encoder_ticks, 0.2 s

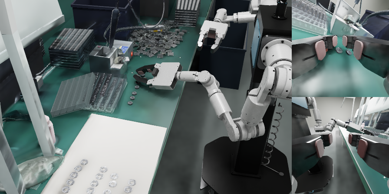R joints 85 -41 88 83 -47 82 -102, 319 -300 132, 17 97 -14, 98 -18 0, 69. L joints -95 -105 153 -90 52 52 -80, 697 -83 39, 87 -38 -32, -23 -87 43, 28. Torso joints 151. Base. Camera 309 1676 1165, 15 -80 -58, -98 -19 0
3012,1585,3047,2998,1514,2984,887,69,962,849,3793,1021,2639,2642,1141,28,151,0,0,2048

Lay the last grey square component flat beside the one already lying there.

3012,1585,3047,2998,1514,2984,887,69,948,842,3806,1011,2626,2679,1175,37,151,0,0,2048
